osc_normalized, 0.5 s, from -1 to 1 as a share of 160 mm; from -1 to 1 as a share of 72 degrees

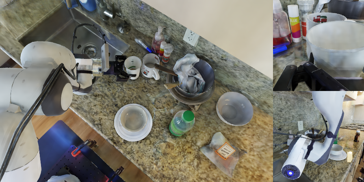R 638 142 60, 69 -69 -23, -70 -71 0, 77. Camera 281 -167 933, 28 23 -93, 64 -77 0

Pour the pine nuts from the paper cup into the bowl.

[-0.185, -0.225, 0.268, 0.032, -0.038, -0.058, -0.76]
